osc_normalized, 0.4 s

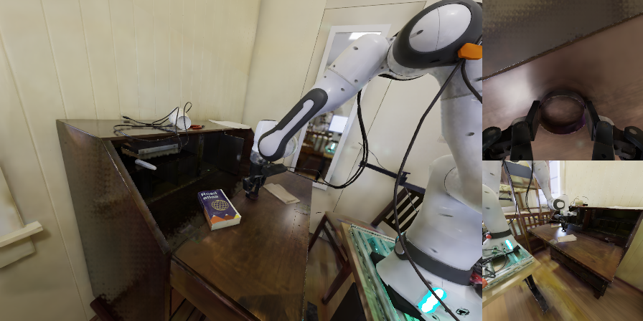R 531 -139 11, 1 0 -100, -42 -91 0, 53. Camera 391 488 385, 32 -89 -32, -91 -38 17

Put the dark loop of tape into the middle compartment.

[0.001, -0.002, 0.230, 0.000, 0.000, 0.000, 0.70]
